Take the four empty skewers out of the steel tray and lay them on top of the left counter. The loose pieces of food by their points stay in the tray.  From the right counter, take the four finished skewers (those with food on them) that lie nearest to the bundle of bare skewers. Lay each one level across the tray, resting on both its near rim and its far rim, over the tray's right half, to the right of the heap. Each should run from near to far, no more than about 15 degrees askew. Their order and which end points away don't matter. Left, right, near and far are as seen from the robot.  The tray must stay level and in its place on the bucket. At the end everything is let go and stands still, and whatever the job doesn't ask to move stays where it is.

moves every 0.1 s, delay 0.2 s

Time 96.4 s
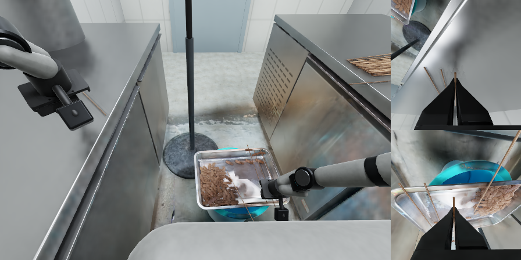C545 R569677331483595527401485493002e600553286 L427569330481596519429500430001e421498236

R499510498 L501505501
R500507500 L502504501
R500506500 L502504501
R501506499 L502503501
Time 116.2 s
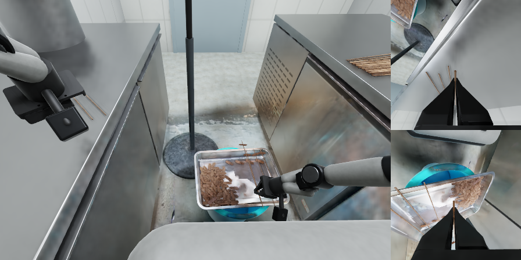C545 R558665327456587523410456495001e604548282 L430565321480596521428500430001e422500225

R499505504e502509496 L495502499
R499506500 L495502499500499500499
R501507496 L496501499
R500504498 L498501499
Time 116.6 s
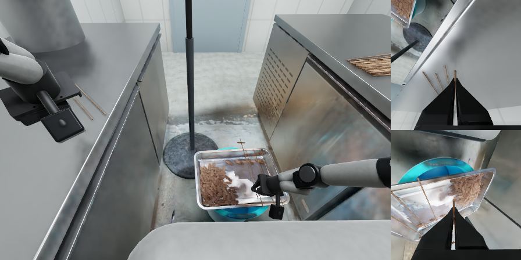C545 R556666329455586525411455494001e604551282 L428565320480596520429500430001e422500224

R502502500
R501501501
hold
hold
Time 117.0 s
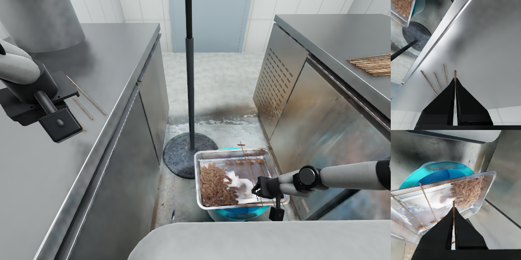C545 R556667328455586524411455494001e604552282 L428565320480596520429500429001e422500224

R502502500
hold
hold
hold
hold
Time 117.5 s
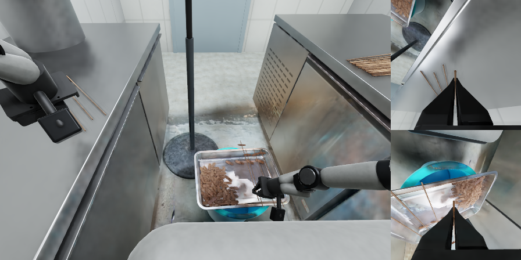C545 R557667328456586524410456493001e604553282 L428565320480596520429500430001e422500224

R499514499 L500507501
R498524498 L500512501
R494527496 L500513500
R491514498 L501509500
R495510502 L502507500
R498511504 L502507501
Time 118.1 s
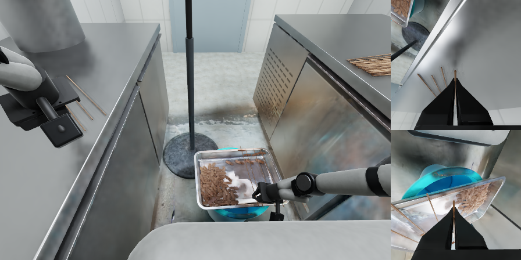C545 R557676326456587522410456494001e602558283 L427568320480596521429500430001e422500224

R498513503 L503509500
R495511500 L503508500
R496508502 L503506500
R498505504e500509496 L503505500
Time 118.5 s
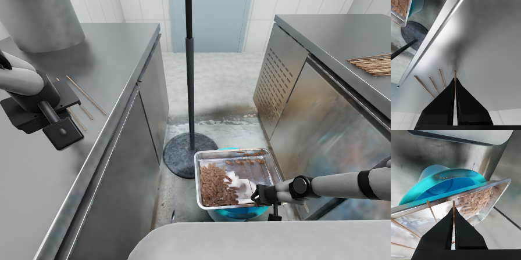C545 R558680326456587523410457494001e600562283 L426570320480596521429500429001e422500225

R498505503e501509495 L503505500
R498506499 L504505500
R497507495 L503505500
R498506498 L503505500
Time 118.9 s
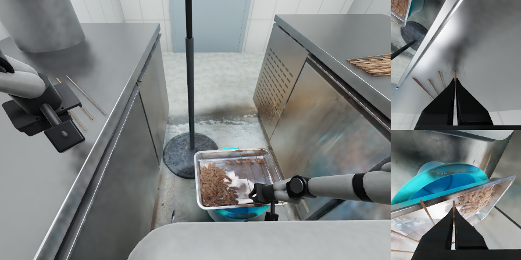C545 R557682328456586525411456493001e599565282 L426571320480596521429500429001e422500225

R500504500 L503505500
R496501502 L504504500
R497500501 L504503500
R498500501 L504502501
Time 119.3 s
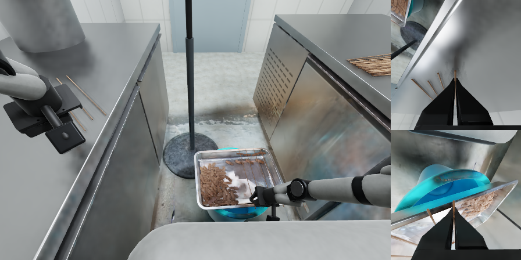C545 R558684327456587524410457493001e599566282 L426572320480596521429500429001e422500225

R498500501 L503502501
L503502501
L503502500
L502501500
hold
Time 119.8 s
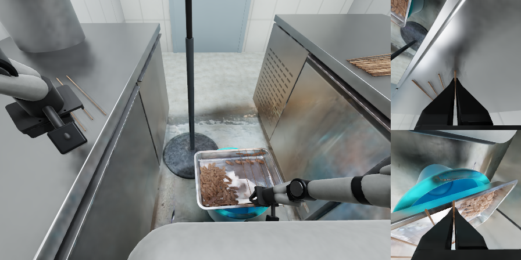C545 R557683327456587524410456493001e599566282 L427572320480596521429500429001e422500225

hold
hold
R500501500500500500517 L500501500500500500516
R500501500500500500517 L500501500500500500516
R500501500500500500512 L500501500500500500513
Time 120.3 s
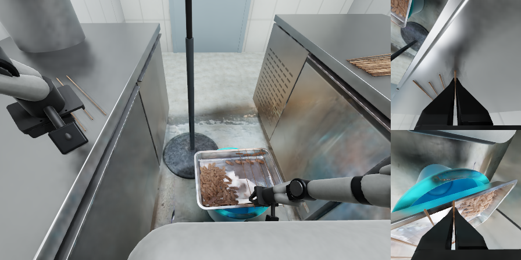C545 R557683327456587524410456493005e599566282 L427572320480596521429500429003e422500225

hold
hold
hold
hold
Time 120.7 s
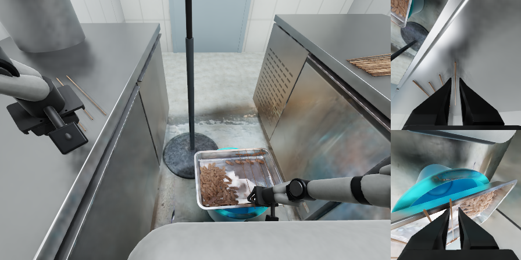C545 R557683327456586524410456493017e599565282 L427572320480596521429500429015e422500225

R501492496 L500492500
R501484492 L500483500
R499466492 L500470500
R506456496 L500461501
R505447503502502499509 L501458501501500501509
R504446506502502499509 L503460500500500501509
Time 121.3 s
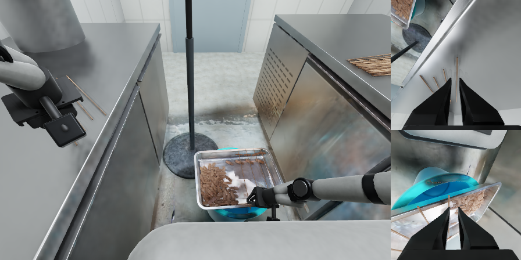C545 R554670323454586522411454492018e605555279 L429561320481596520429500430017e422500224

R503447503501501499510 L505460499500500500511
R502448501500501499506 L505459500501500500507
R503469501 L503475500501500501505
R503489501 L500490500
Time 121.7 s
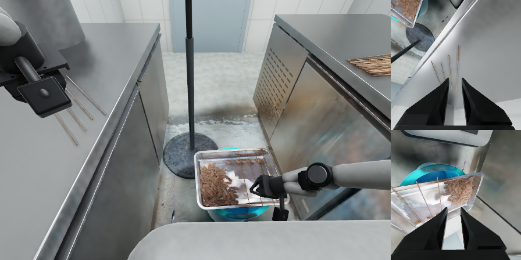C545 R554651324454585524412454492029e610542276 L431548319481596519429500429028e423498223

R503501497 L498499499
R502502497 L498500499
R501502497 L498500499
R501502497 L498500499
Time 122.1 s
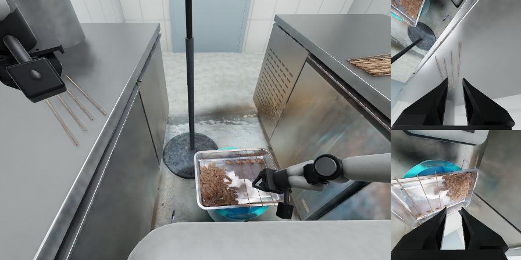C545 R555648325454585525411454492030e611537275 L431545320480596521429501429029e423498223

R501502498 L498500499
hold
hold
hold
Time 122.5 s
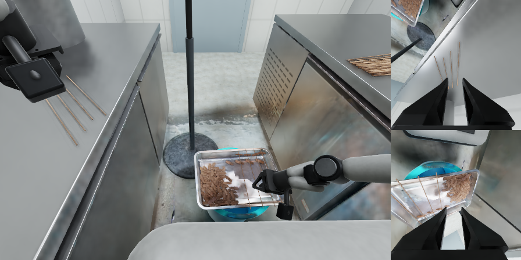C545 R555648324455586524411455493030e611537275 L431545320480596520429500429029e423498223

hold
hold
hold
hold
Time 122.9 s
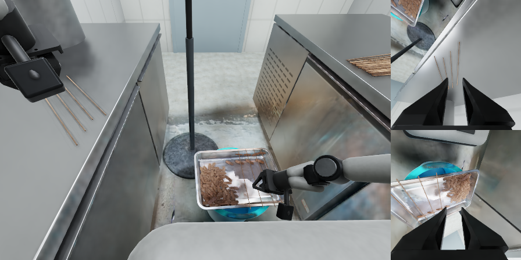C545 R555648324455586524411455493030e611537275 L431545320480596520429500429029e423498223

hold
hold
hold
hold
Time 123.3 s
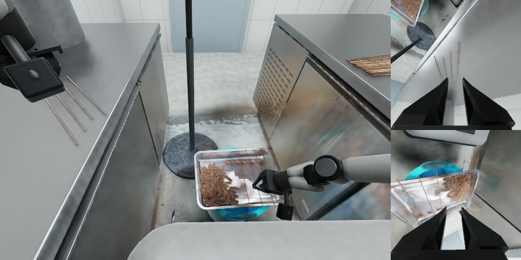C545 R555648324455586524411455493030e611537275 L431545320480596520429500429029e423498223

hold
hold
hold
hold
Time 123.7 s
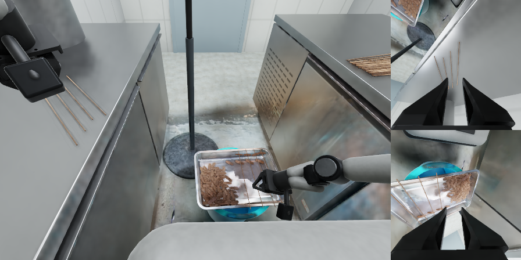C545 R555648324455586524411455493030e611537275 L431545320480596520429500429029e423498223

done
